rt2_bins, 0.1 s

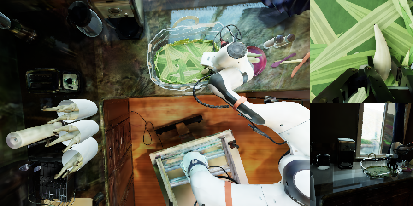R 552 -255 215, -3 2 -100, -98 -19 3, 30. Camera 490 51 1066, -4 9 -100, -31 -95 -7

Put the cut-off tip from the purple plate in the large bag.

0 128 128 128 128 128 128 255
